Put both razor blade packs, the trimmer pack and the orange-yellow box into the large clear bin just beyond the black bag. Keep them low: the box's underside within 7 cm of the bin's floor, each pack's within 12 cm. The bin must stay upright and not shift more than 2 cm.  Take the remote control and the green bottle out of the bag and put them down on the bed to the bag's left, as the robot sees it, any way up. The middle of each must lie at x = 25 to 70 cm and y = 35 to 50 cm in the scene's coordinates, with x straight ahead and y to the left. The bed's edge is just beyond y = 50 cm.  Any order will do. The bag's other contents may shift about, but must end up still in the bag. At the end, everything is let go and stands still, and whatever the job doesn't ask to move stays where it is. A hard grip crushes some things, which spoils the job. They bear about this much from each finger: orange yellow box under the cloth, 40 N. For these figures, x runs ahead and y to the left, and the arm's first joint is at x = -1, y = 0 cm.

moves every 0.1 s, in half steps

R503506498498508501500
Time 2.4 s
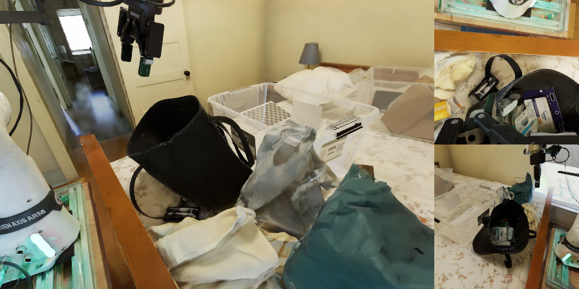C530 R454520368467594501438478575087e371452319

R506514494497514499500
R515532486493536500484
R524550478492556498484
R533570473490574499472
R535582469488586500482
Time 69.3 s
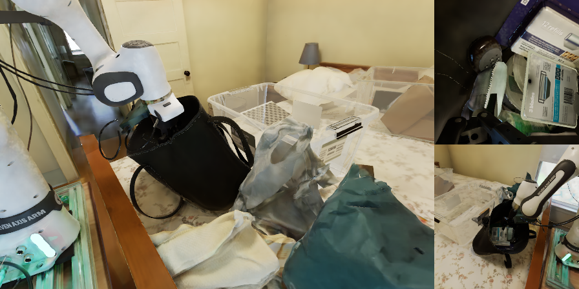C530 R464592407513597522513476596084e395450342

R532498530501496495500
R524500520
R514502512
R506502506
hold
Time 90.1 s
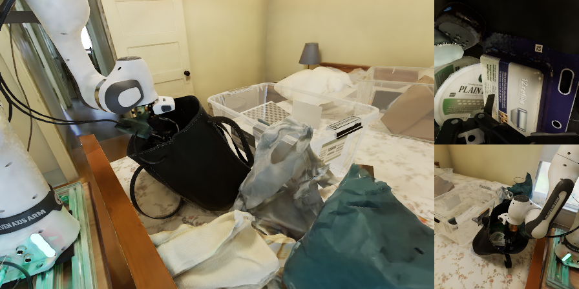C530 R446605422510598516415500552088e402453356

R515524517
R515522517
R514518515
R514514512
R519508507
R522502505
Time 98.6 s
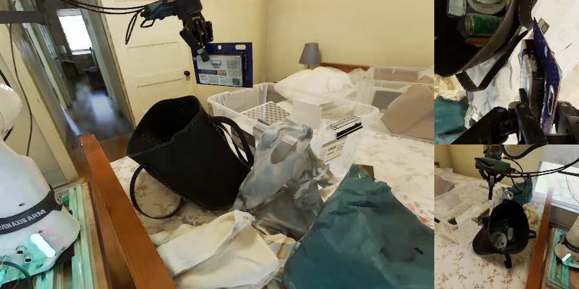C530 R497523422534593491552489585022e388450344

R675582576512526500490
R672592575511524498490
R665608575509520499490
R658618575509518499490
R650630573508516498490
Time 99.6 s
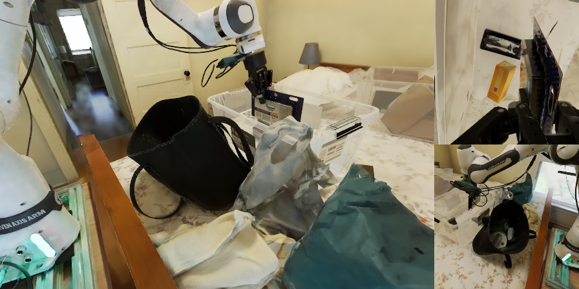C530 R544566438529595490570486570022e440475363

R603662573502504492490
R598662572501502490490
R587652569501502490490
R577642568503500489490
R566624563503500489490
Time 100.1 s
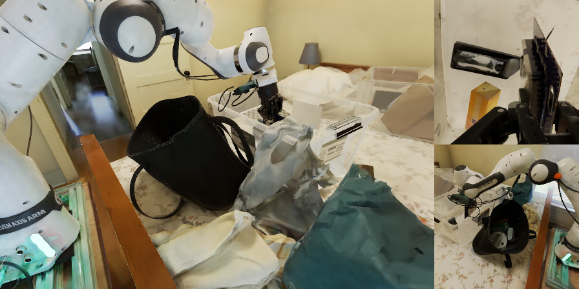C530 R557593446527596491573486567022e452499373

R558610556502498487490
R546592549500498488490
R539578544500496488490
R530558538498494489490
R523542533497494490490
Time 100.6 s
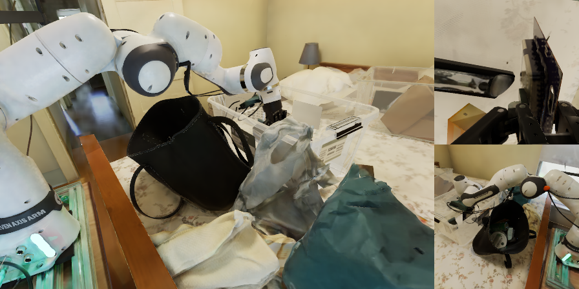C530 R563607450528596492574483565022e455516378

R515528528497492490490
R509518523495492491490
R503512520494492494540
R501510518494492494540
R499512517494492494540
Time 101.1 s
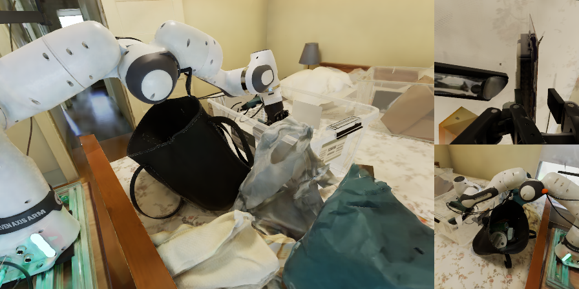C530 R565607451530595493574482564037e455520379

R496516516492492495540
R495518515495492496535
R497514511496494498526
R502506503499498498517
R506500499499500498508
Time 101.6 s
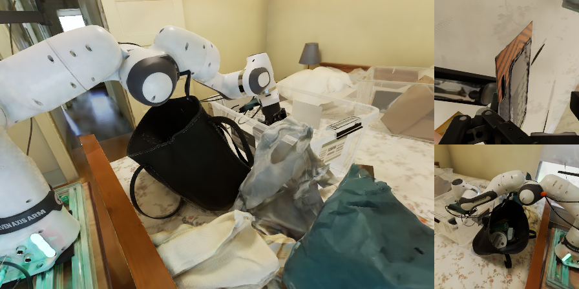C530 R564610454532594491572482568078e454522381

R506496494
R502496496
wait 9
R492488495499498503500
R488476491497496502500
R472440482493488504500
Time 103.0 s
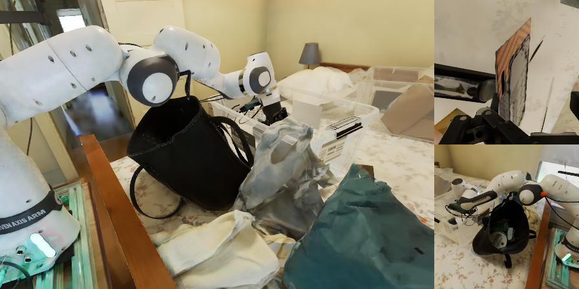C530 R565609453532594491571482568078e454521381

R455408469488482507500
R435376455482474509500
R417358445478470511500
R398350436476464510505
R384352428474460507505
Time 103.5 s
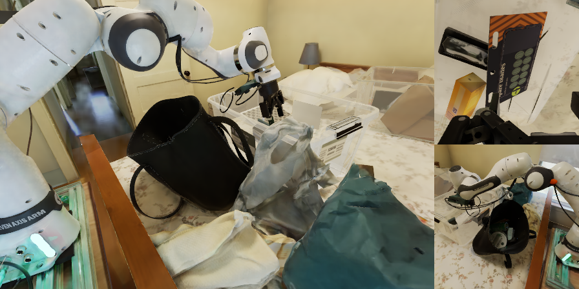C530 R558587449531594487559491580081e450500377

R373362418473456505506
R364370412472454503500
R358380409469450503500
R354386406469446503500
R350394407466444502500
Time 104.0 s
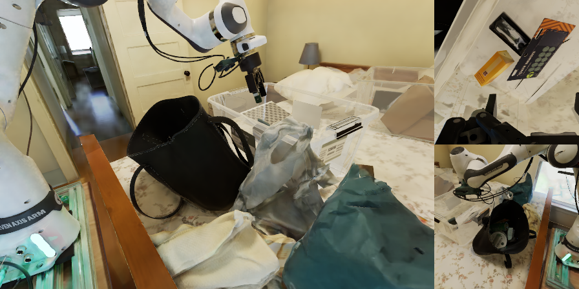C530 R538562439534592482533506594085e435473366

R348400405466442502500
R345410407466440502500
R344418410466438502500
R342430409466438502500
R340438410469436503500
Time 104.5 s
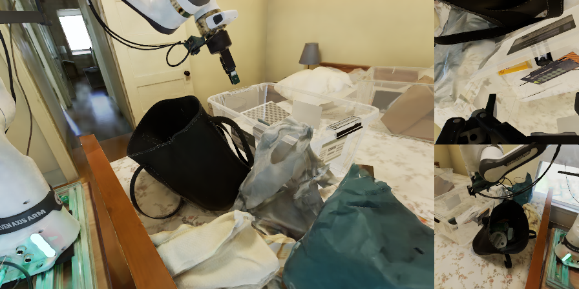C530 R513545428540589478495526596085e412456355

R337452412469436503500
R335462413470434504500
R341484419472436503500
R348502427475438501500
R367534436476442498500
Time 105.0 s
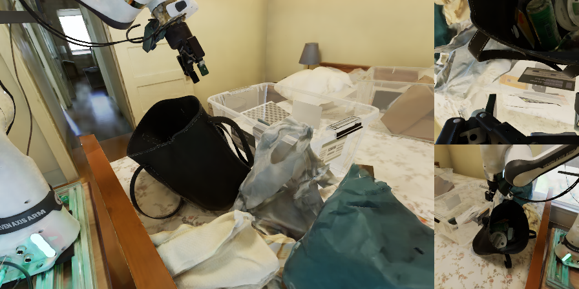C530 R486539416545586477458544580085e386449342

R383558442476446496500
R403594449477448493500
R423620454475450490500
R451640457477452488500
R472652461478456490500
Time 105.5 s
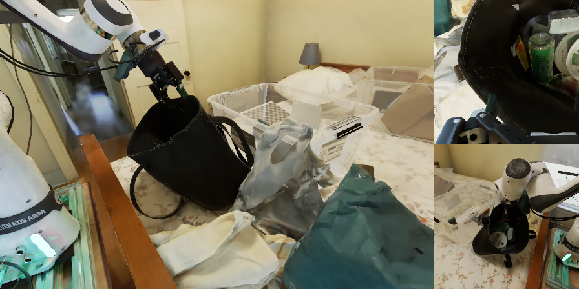C530 R470556407555580477439558554085e375450337

R497660464482462494500
R517670471486466497500
R530666480490474503500
R534662486492480507500
R528640497497486511500
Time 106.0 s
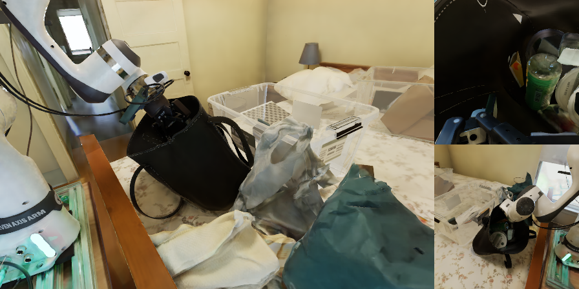C530 R475582398563574477433567532085e388450345

R527620507502490511500
R519590516503494510500
R516566518505498509500
R508544516506500506500
R503526512507500503500
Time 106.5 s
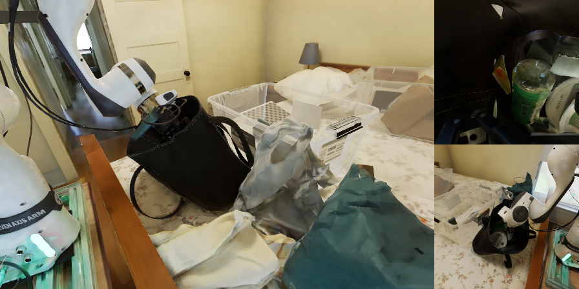C530 R478594399561576478430565529085e404452351

R501518509
R499512505
R498512504
R498512504
R498512504
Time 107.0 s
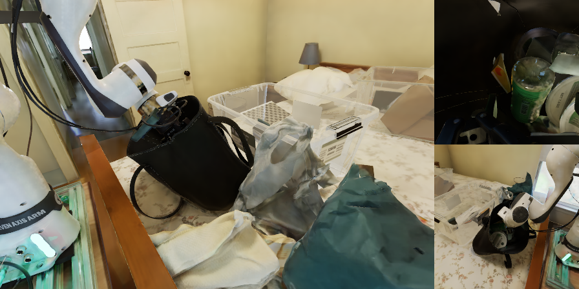C530 R479595399562576479430565529085e405453351

R497512502
R498508504
R498504504
R499500503
R499500503
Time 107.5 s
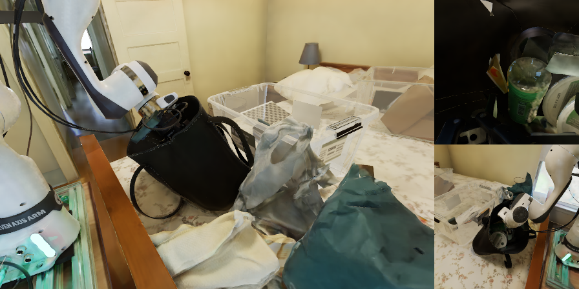C530 R478597399561577480429564530085e407453352

hold
hold
hold
R506508499
R510516497497500502500
R521538492495500503500
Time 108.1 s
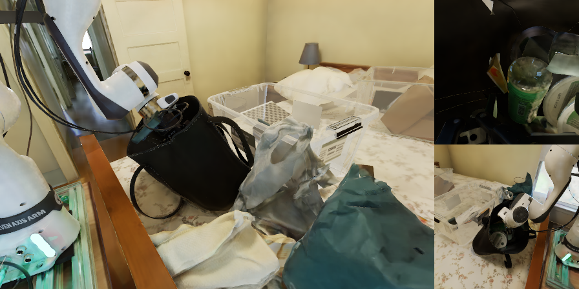C530 R479597399561577481429564530085e408453352

R530556491491500505500
R536564490491500505500
R536566490491502505500
R534560491492502502500
R532550495493502500500
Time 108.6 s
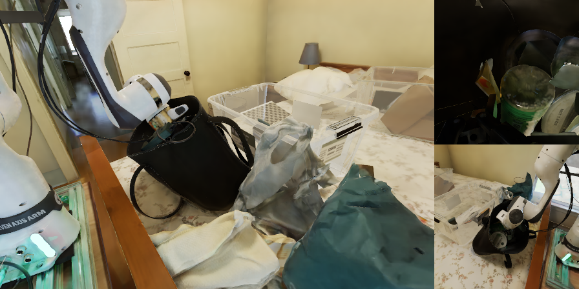C530 R484607397558579479426561527085e419458355

R529540494493502497500
R526532493495502496500
R522522494497502495500
R518518491495504496500
R513508494495504496500
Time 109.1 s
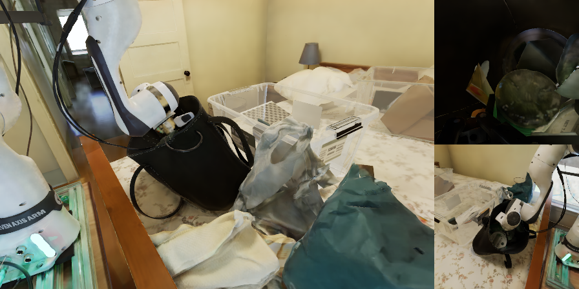C530 R487613397557579478426561527085e426462356

R510502497
R510498494495502496490
R512496493495502496490
R512496493495502496460
R505502490496502498460
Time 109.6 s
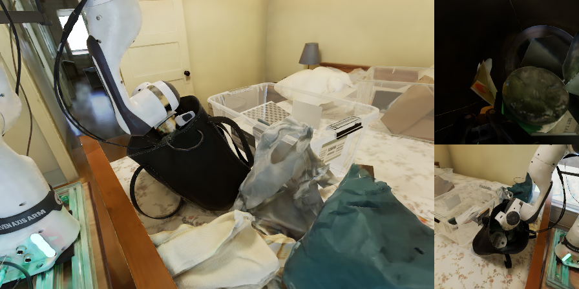C530 R489612397558578478427562527068e426462356

R505502490496502498460
R498506492496502500460
R498506492496502500460
R498506492496502500460
R498504492
R498504492
R499504494
R499504494
R494494494
R491486496496500500490
R485472495495498503490
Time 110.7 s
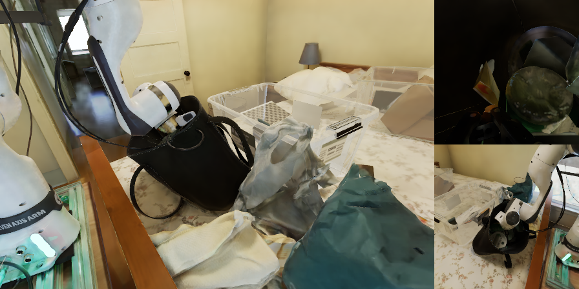C530 R489612397558578478427563527065e426462356

R478458495495498503490
R471446494493496504490
R465436493495494503490
R461426493495492503490
R459418494497492502490
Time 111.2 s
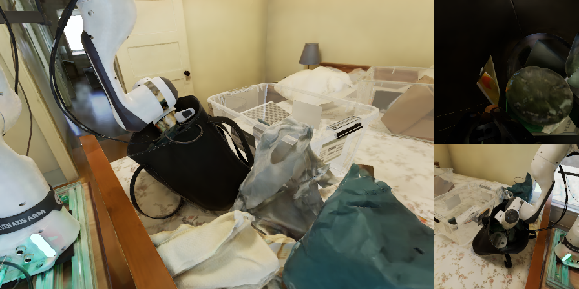C530 R486609396555579475424561525064e422460355

R453406496498490501490
R449398496498490501490
R438388494500490500490
R429380492500490500490
R415368491501490497490
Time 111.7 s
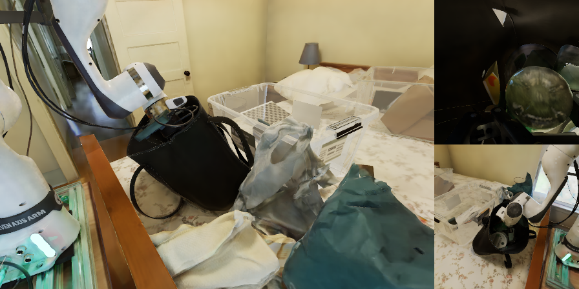C530 R478598395551582473421557523064e407453351

R403358491501492495490
R388346493505494490490
R379340494508498483490
R392346491512500477490
R407356486512502474490
